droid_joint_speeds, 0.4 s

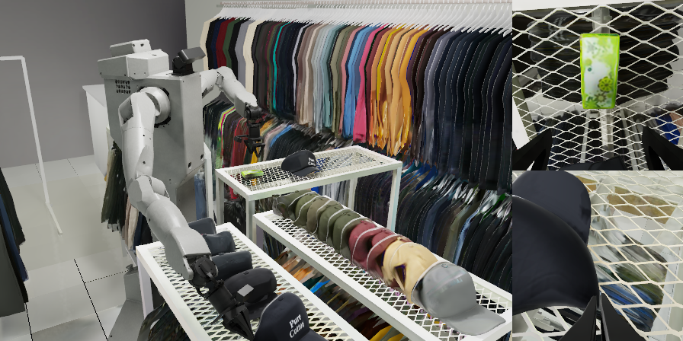R joints -38 -45 1 29 -21 -24 24, 711 -826 31, 77 -23 -60, -28 -96 0, 3. L joints 59 97 -79 -140 -15 0 73, 295 342 130, 2 0 -100, -70 71 -2, 74. Camera 1053 -1716 839, -32 88 -34, 94 34 0

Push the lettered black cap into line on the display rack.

[0.34, -0.15, -0.13, 0.41, -0.06, -0.04, 0.09, 0.66, 0.00, 0.00, 0.00, 0.00, 0.00, 0.00, 0.00, 0.16]
